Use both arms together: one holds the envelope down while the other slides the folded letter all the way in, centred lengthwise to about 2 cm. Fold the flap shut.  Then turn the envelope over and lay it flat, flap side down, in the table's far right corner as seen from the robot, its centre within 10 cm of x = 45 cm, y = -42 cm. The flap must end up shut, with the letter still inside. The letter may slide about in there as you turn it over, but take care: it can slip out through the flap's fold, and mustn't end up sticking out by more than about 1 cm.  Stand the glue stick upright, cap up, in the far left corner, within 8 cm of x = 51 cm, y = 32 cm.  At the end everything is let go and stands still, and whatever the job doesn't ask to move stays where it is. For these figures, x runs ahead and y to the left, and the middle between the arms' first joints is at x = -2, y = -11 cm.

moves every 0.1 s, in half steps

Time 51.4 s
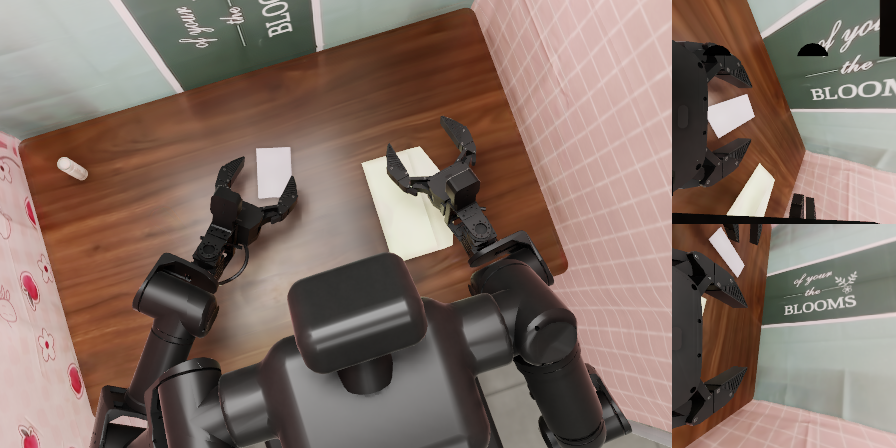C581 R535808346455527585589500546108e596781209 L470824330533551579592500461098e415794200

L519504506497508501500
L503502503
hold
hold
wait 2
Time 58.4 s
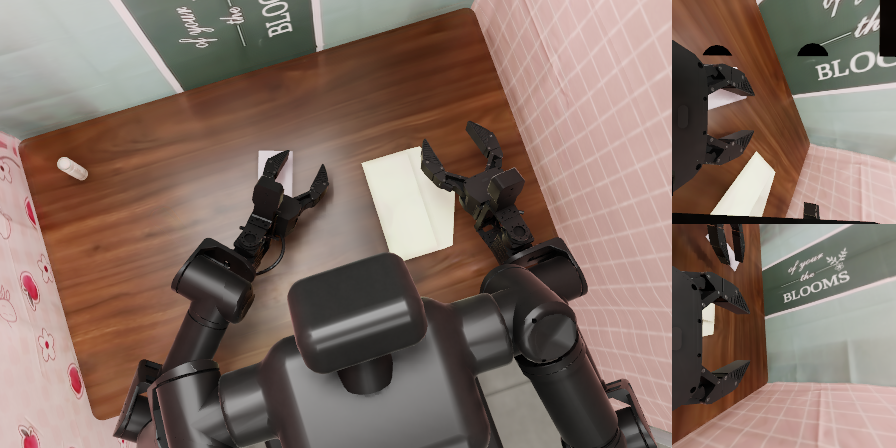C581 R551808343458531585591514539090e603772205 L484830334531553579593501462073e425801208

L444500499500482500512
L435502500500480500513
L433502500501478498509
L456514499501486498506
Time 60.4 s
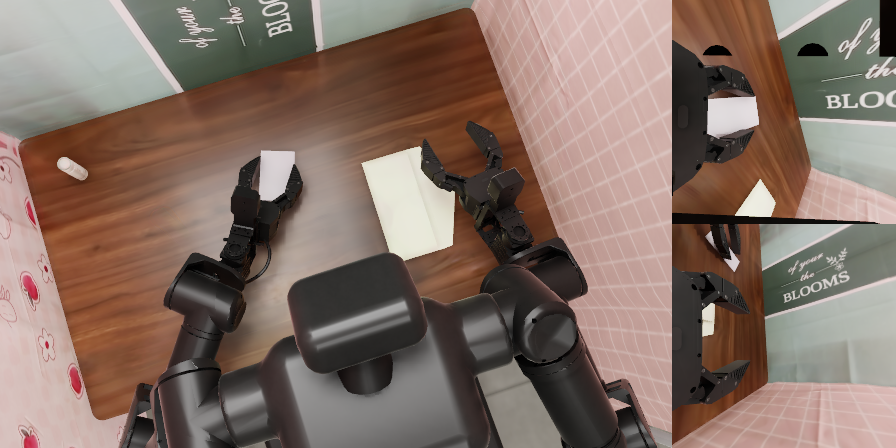C581 R551808343458531585591514539090e603772205 L470836334519553583597500477068e426800200

L500500500500500500494
L500500500500500500494
L500500500500500500494
L500500500500500500494
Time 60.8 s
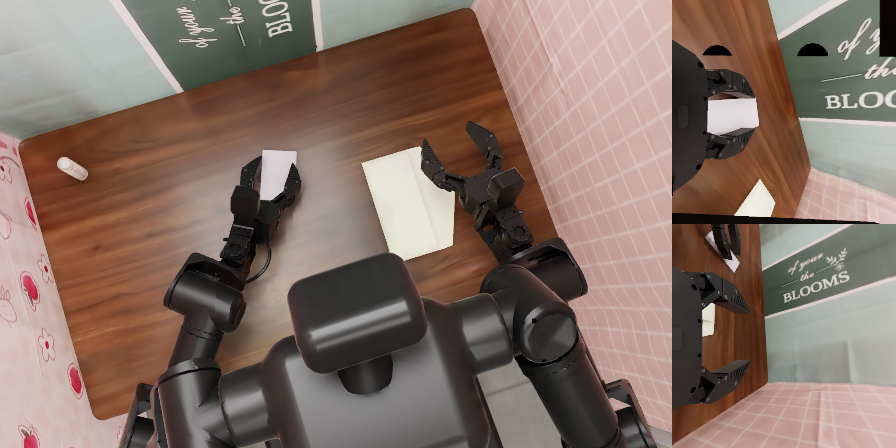C581 R551808343458531585591514539090e603772205 L470836334519552583597500477060e426800200

hold
hold
hold
hold
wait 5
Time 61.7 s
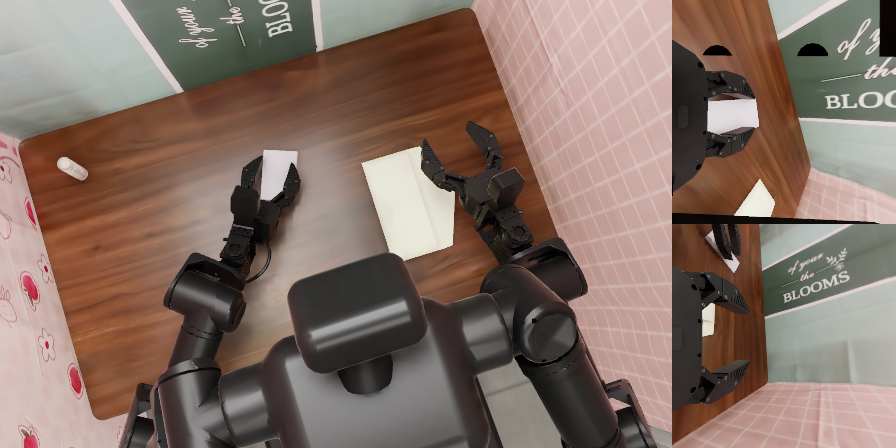C581 R551808343458531585591514539090e603772205 L470836334519552583597500477058e426800200

L500494500500500500518
L500488500500500500518
L507488498497504501528
L514490496496506501519
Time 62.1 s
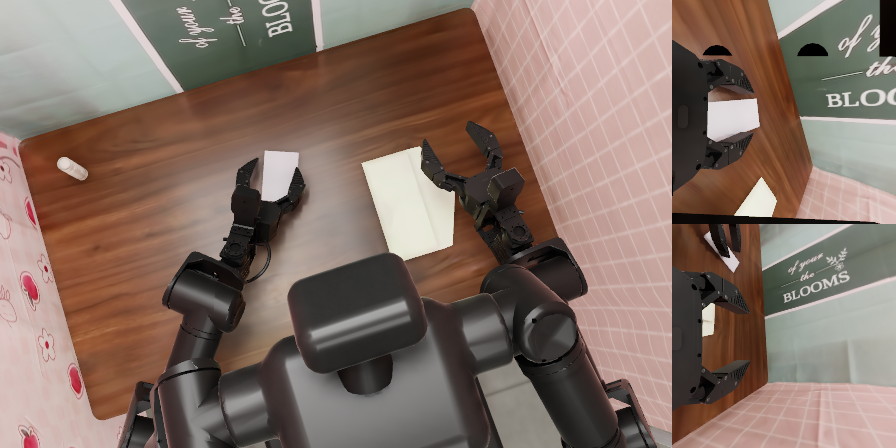C581 R551808343458531585591514539090e603772205 L471835333520555581597501475082e426800201

L511490499498504499512
L506492502
L504494501
L504494501
L504494501
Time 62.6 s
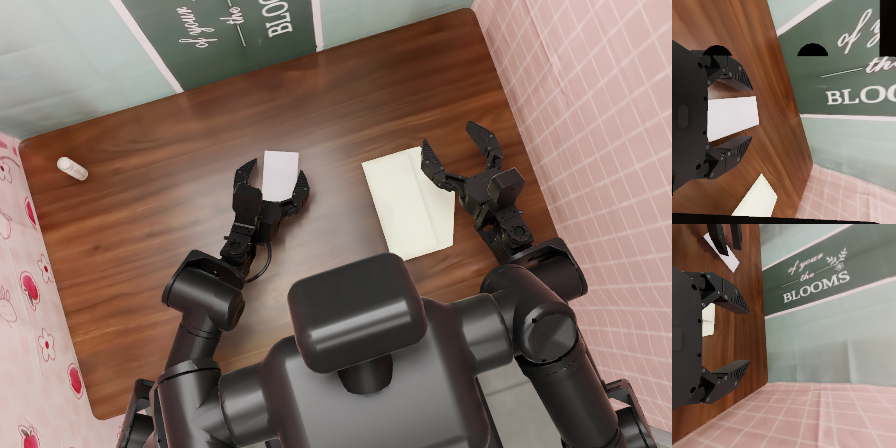C581 R551808343458531585591514539090e603772205 L472835332521555581597500474090e425800202

L501496503
hold
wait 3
L503508499
L505516497
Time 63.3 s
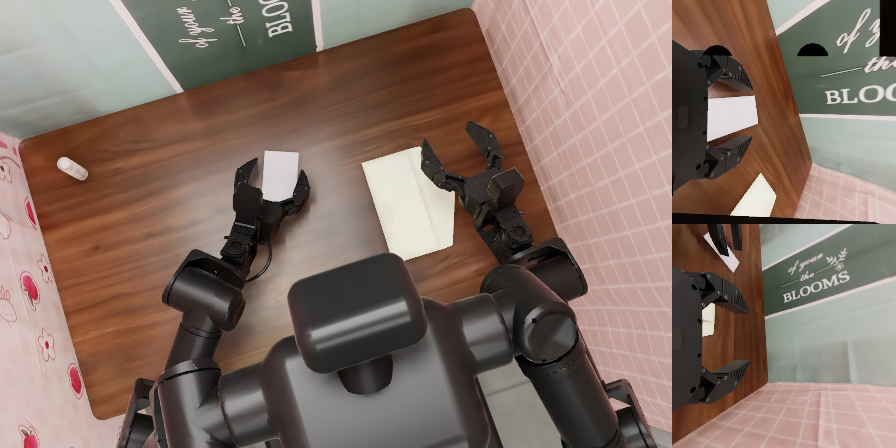C581 R551808343458531585591514539090e603772205 L473835333522554581597500474090e425800202

L503522497
L501522496
L501514498500500500495
L500508500500500500495
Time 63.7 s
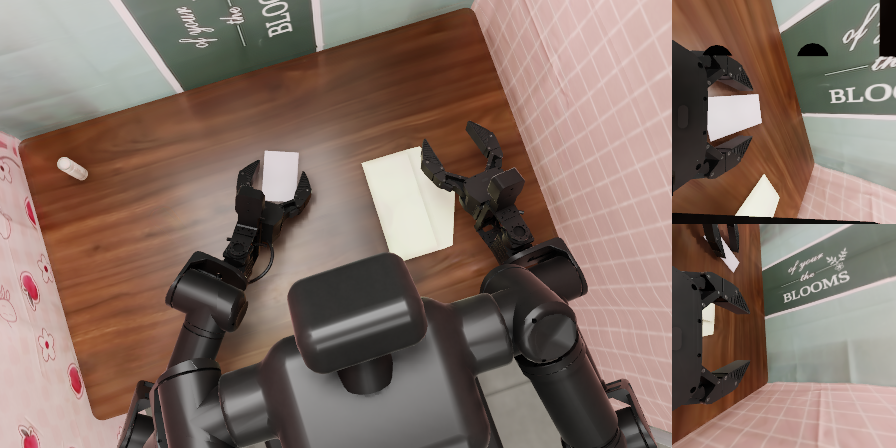C581 R551808343458531585591514539090e603772205 L473838332522555581597500474088e426800201

L498504499500500500494
L498502499500500500494
L498502499499500502494
L498504499499500502494
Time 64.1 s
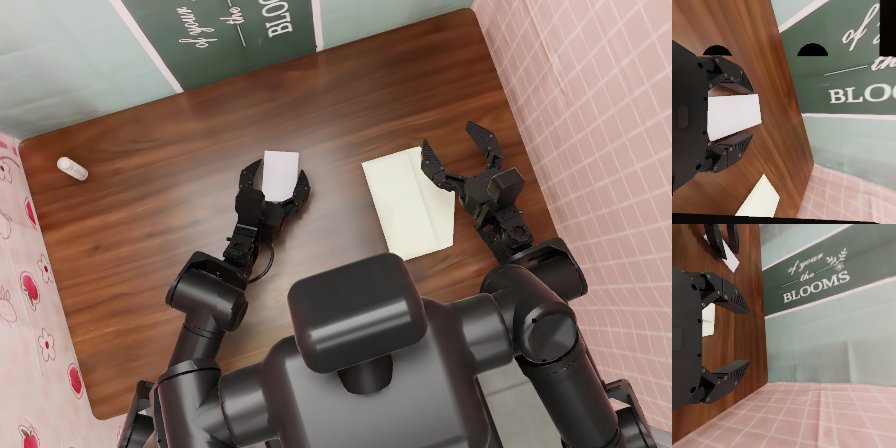C581 R551808343458531585591514539090e603772205 L473838333522554581597500474081e426800201

L499504497500500500494
L501504498498500499494
L499504497497500501494
L499504497497500501494
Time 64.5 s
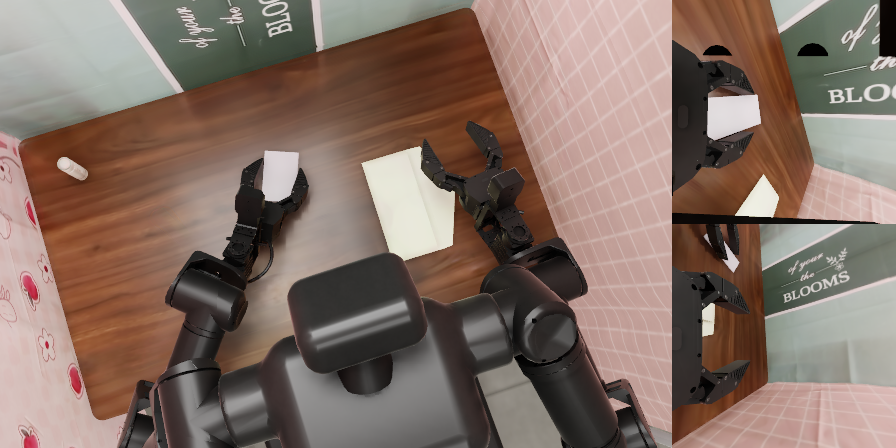C581 R551808343458531585591514539090e603772205 L473837333522554581597500474076e426800201

L501504498500500500494
L501504498500500500494
L501506498498500499494
L501506498498500499495
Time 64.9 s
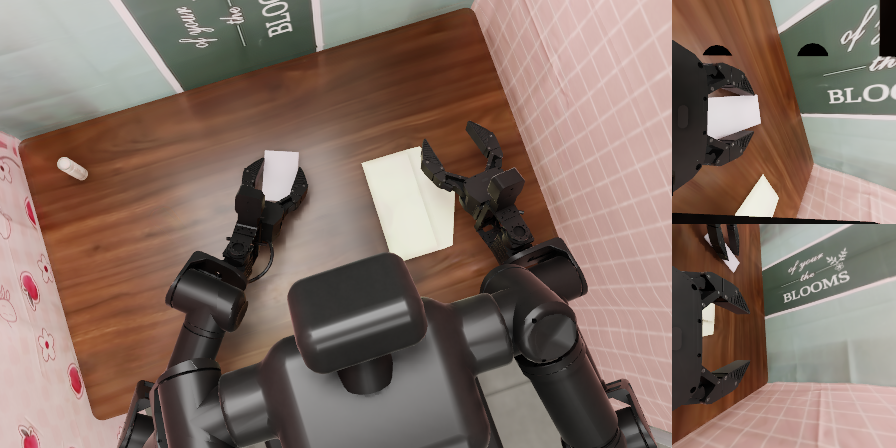C581 R551808343458531585591514539090e603772205 L473837333522554581597500474072e426800201

L499506497498500499495
L499506497498500499507
L501506498
L501506498
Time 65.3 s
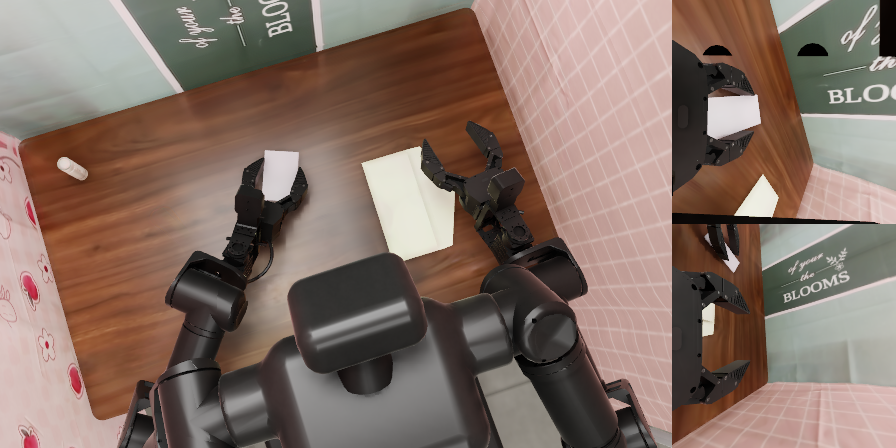C581 R551808343458531585591514539090e603771205 L473837333522554581597500474072e426800201

L499504497
L499504497
L499506497
L501504498
L501504498
L499506497
L499506497
L501504498
L501504498
L499504497
R504500499 L501492496
R509500499497502501500 L503478497
R522498497497504503500e537472508 L517462499
R531494495496504505500e549462510 L530448503
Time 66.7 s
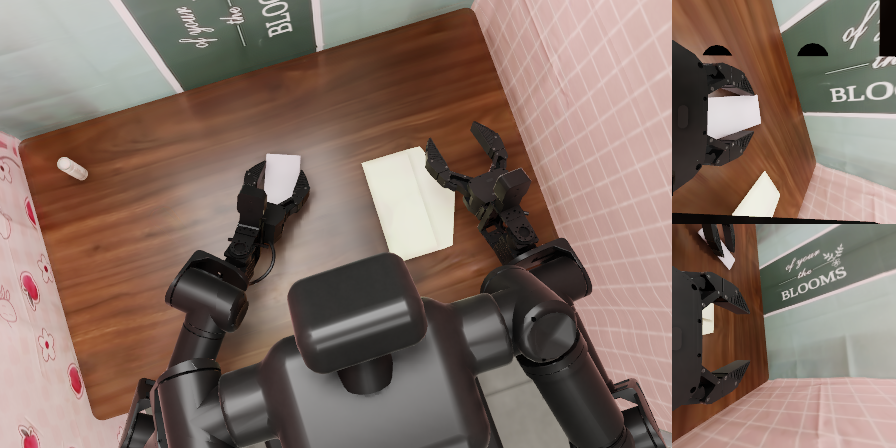C581 R553807342459531586591517537090e606769205 L475835331521557579597500474072e427801202

R538500491495504503493 L555448505506504500500
R548500494492506504493 L572460504506508500500
R544498495494506504492e531462502 L590474501505512497500
R537496495497506503495e536460505 L598480502505514497500
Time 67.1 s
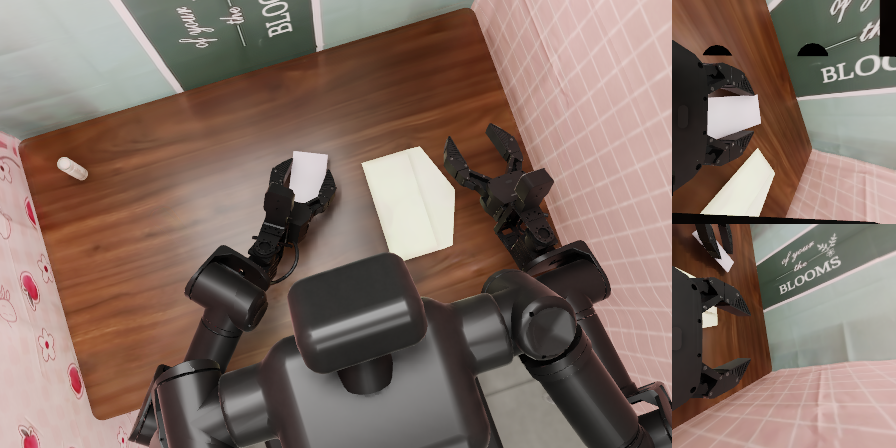C581 R562807341461533586592522533083e611762205 L490831330527556578595500468072e432803207

R523502493 L601486501504514499500
R518502497 L601486499504512499500
R508500501 L601486499503510499500
Re519486512 L601488499503510499500
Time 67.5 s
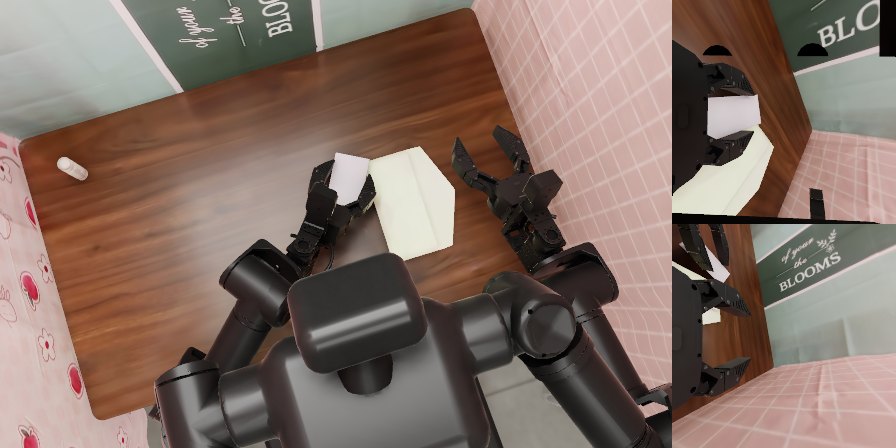C581 R565807341462534586592522532081e614759205 L511831329533556576592500460072e440806213

Re523484514 L599486500505508497500
R497502497 L599488498504508499500
L601488499503506499500
L601486501
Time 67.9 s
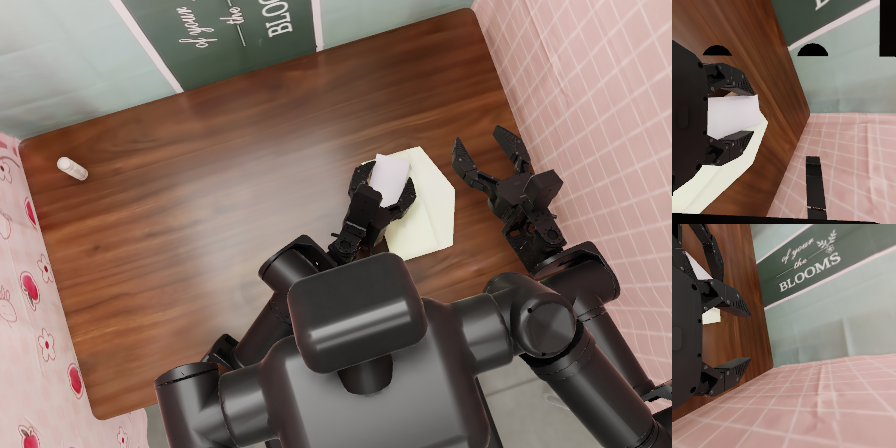C581 R565807341462534586592522532081e616757207 L531831328536556574590500456072e450807219

L599488498e550500533
L599490498e547498536
Re514492509 L596488501
Re513492511 L595488499
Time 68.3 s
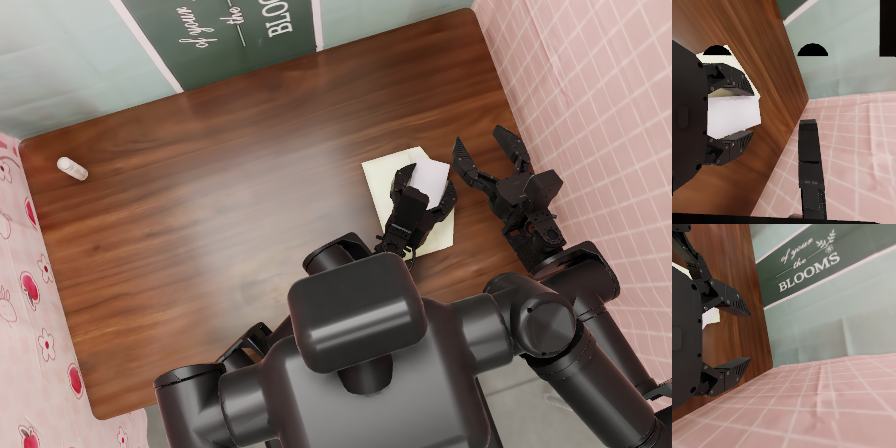C581 R565807341462534586592522532081e617757207 L551831326537556574590500456072e460807226

L578488500
L559490506
L530486512506500500500
L508488513506500500500
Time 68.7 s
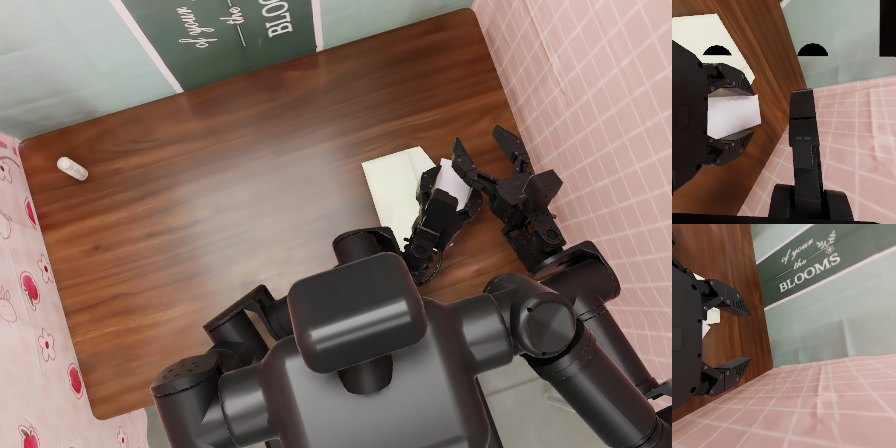C581 R565807341462534586592522532081e617756207 L561831325537556574590500455072e459804241

L501488509
L500488506
L500486506
L500486506
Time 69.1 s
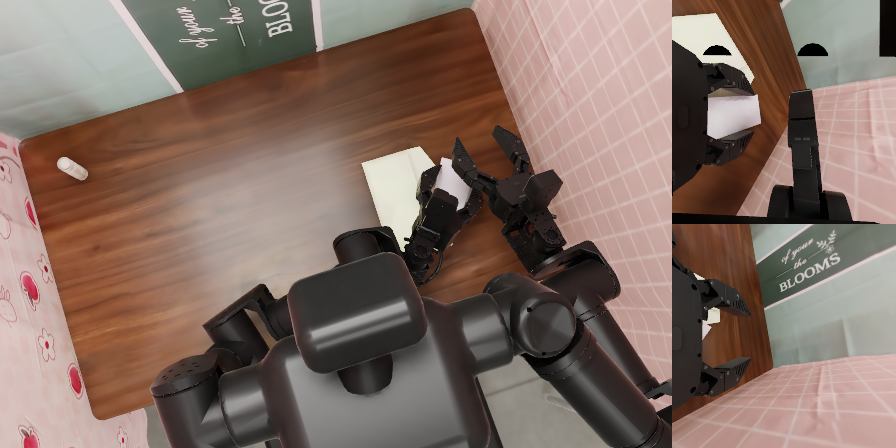C581 R565807341462534586592522532081e618756208 L561831325537556574590500456072e458804241

L501490504
L501494503
L499496502
hold
